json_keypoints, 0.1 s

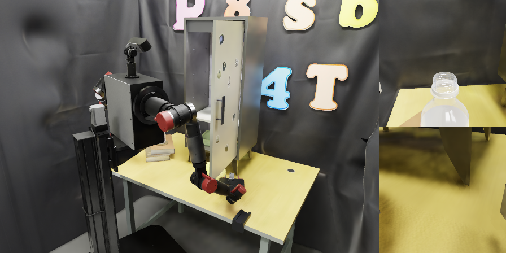R 522 -168 38, 71 69 -13, 70 -71 0, 69. L 318 418 321, 97 26 0, 26 -97 0, 70. Camera -550 -1216 902, 55 76 -34, 81 -59 0
{"right": {"points": [437.4, -250.8, 54.4, 491.3, -135.8, 38.2, 553.6, -199.4, 38.3]}, "left": {"points": [202.0, 387.5, 321.1, 329.5, 375.0, 321.0, 306.4, 461.8, 321.3]}}

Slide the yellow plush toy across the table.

{"right": {"points": [427.3, -239.1, 52.1, 484.0, -125.0, 38.3, 545.3, -191.0, 38.1]}, "left": {"points": [202.0, 387.5, 321.2, 329.5, 375.2, 321.1, 306.5, 461.5, 321.4]}}
